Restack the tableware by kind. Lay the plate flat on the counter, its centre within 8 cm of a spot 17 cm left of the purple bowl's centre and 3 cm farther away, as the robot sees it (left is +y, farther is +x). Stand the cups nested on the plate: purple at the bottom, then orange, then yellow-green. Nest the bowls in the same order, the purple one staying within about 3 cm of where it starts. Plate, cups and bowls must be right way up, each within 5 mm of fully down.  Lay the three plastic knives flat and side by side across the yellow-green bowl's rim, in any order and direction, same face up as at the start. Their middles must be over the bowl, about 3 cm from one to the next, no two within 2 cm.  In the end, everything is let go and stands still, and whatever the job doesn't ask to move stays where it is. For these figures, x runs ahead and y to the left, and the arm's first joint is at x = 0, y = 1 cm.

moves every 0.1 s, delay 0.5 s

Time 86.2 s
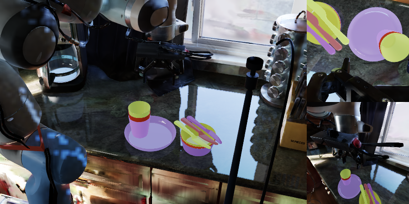C536 R508668503499600500401499510088e435574411

R498500501
hold
hold
hold
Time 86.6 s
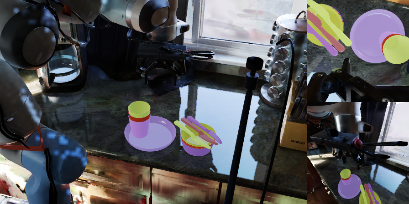C536 R510668502500600499400500510088e435574411

hold
hold
hold
hold
hold
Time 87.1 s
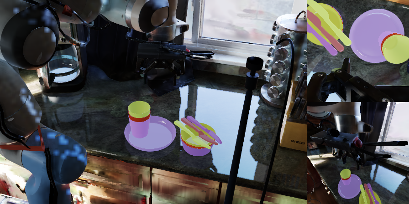C536 R509668502500600499400500509088e435574411

hold
hold
hold
hold
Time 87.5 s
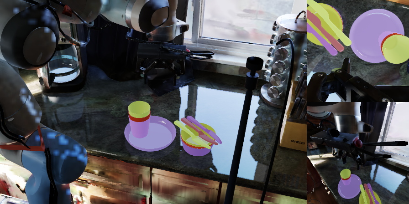C536 R509668502500600499400500509088e435574411

hold
hold
hold
hold
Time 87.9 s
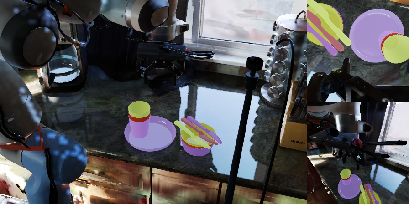C536 R509668502500600499400500510088e435574411

done
